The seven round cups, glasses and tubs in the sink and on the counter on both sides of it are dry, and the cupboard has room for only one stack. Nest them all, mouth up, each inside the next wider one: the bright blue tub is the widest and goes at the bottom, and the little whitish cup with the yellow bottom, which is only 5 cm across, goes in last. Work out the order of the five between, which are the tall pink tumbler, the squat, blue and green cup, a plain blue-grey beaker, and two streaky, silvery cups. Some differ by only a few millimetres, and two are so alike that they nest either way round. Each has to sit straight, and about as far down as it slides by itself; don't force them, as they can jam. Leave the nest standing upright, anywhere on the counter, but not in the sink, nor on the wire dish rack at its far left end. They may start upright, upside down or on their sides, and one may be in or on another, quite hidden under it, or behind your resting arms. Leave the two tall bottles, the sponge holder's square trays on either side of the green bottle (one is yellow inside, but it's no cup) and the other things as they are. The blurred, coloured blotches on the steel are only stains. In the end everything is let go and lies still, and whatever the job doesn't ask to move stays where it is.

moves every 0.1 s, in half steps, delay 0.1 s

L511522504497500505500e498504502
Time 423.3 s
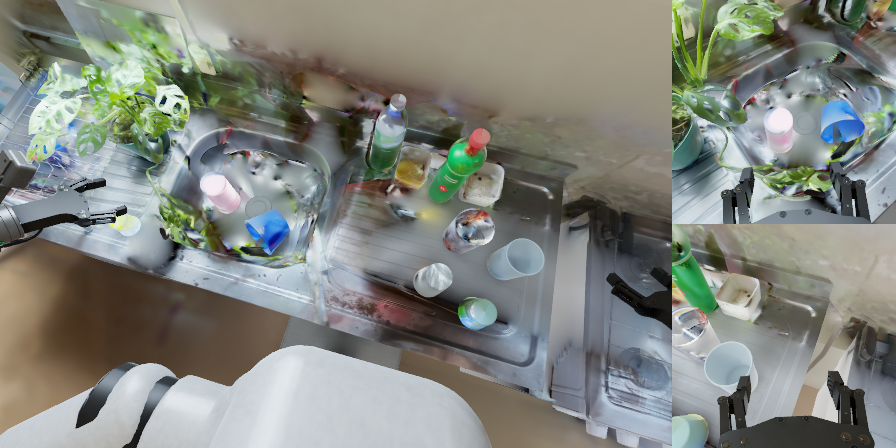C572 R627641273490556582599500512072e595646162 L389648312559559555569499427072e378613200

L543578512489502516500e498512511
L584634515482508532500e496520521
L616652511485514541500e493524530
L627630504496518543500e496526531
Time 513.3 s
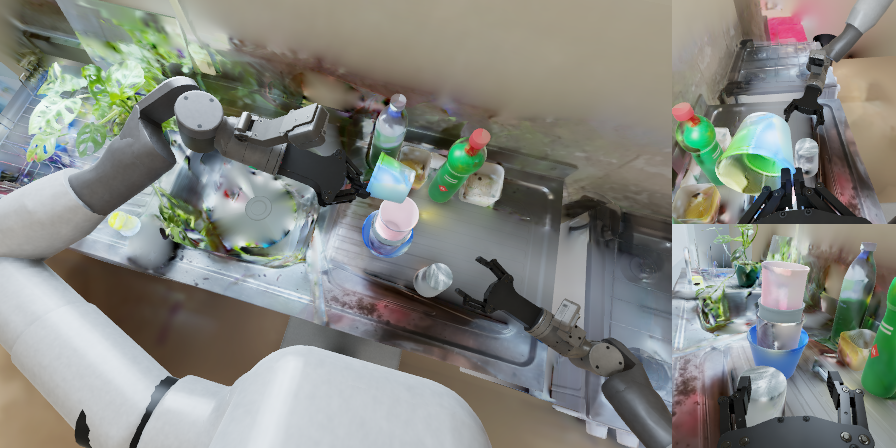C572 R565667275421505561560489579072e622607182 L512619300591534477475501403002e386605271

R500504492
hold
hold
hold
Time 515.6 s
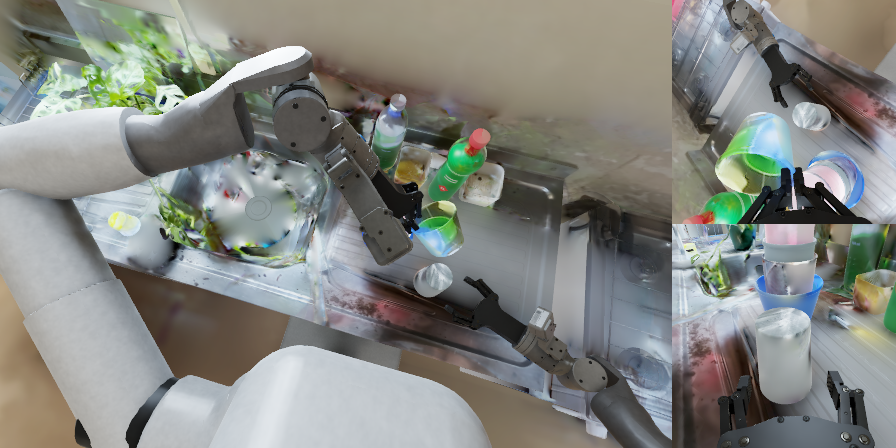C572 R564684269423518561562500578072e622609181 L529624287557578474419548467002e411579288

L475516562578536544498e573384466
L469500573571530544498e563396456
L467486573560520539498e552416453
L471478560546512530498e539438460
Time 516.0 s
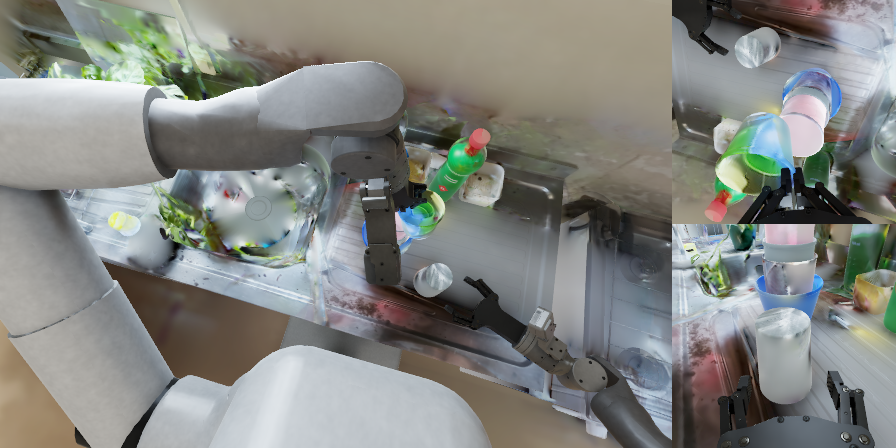C572 R564684269423518561562500578072e622609181 L523626301524596515403522514002e426557282

L481482540528508519498e521464474
L491492518512502508498e510484488
L497498507
hold
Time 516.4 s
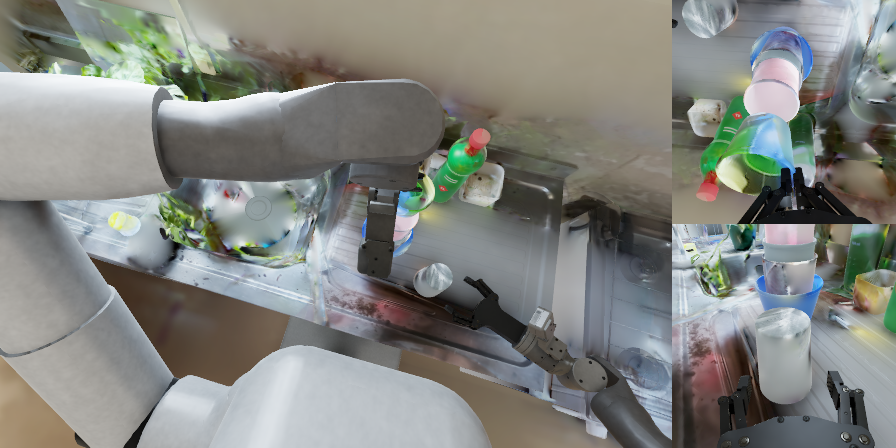C572 R564684269423518561562500578072e622609181 L521624305517595526402512519002e430551278

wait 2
L500512500
L502524498
L501532496e507484484
L499524496e508476478
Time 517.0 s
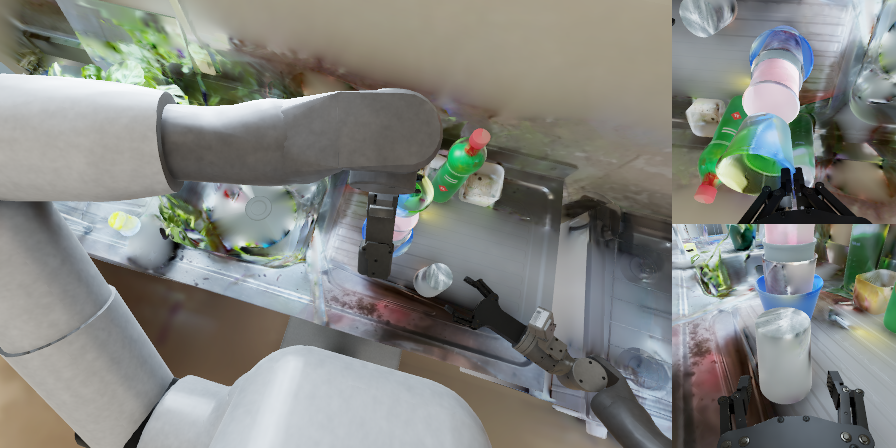C572 R564684269423518561562500578072e622609181 L521627305517595526403513518002e430551278

L494520501500500500498
L498524500
L498528498e507492493
L500530498e510488490
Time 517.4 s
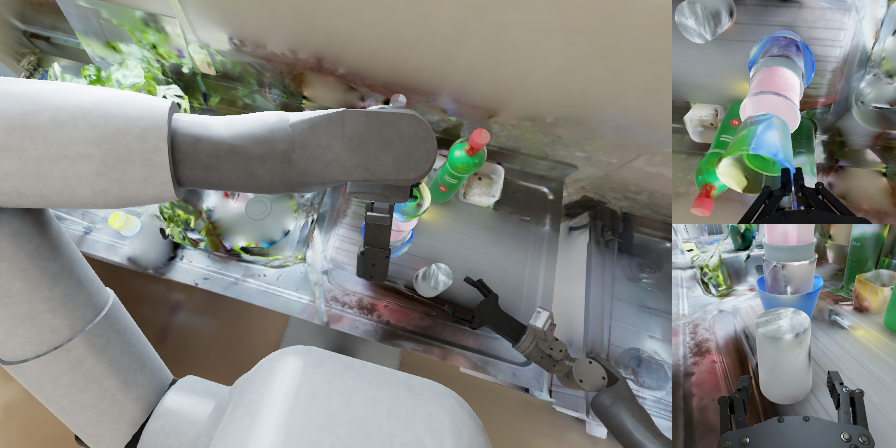C572 R564684269423518561562500578072e622609181 L521632305518595525403513518002e431549276

L498528500
L498526500
L498524500
L498528498
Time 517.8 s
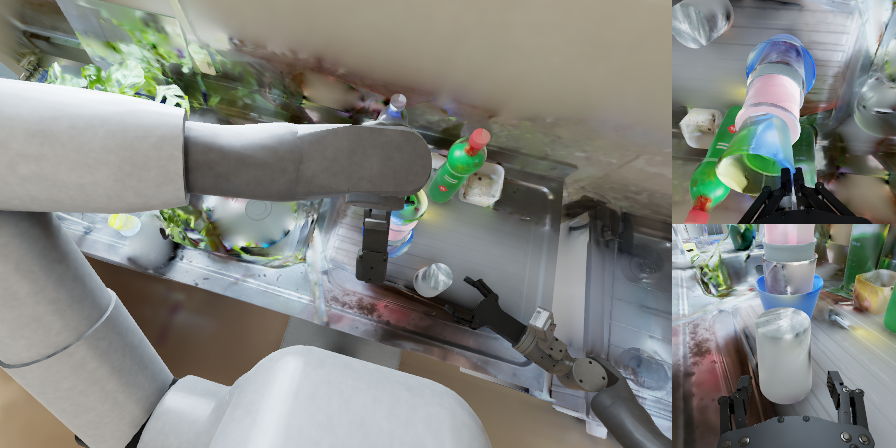C572 R564684269423518561562500578072e622609181 L521636305518595526403513518002e433548276

L500530498
L500522498
L500522498
L500526500
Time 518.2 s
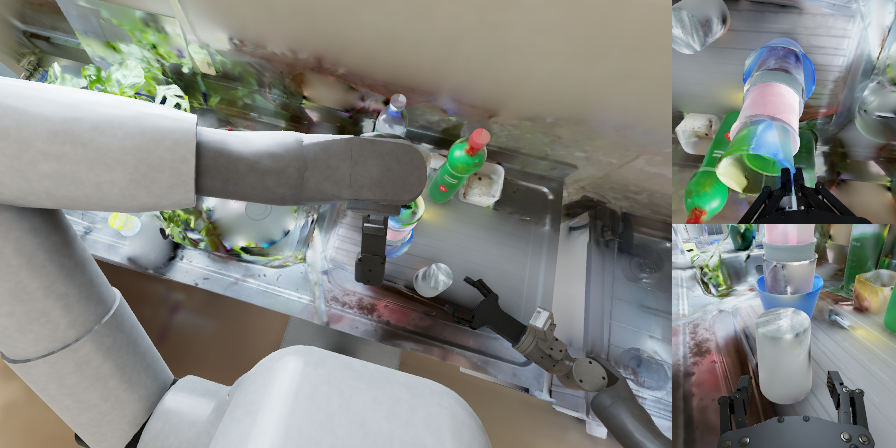C572 R564684269423518561562500578072e622609181 L521641305518595526403513518002e434549277

L498526498
L498522498
L500520498
L500514498500500500522
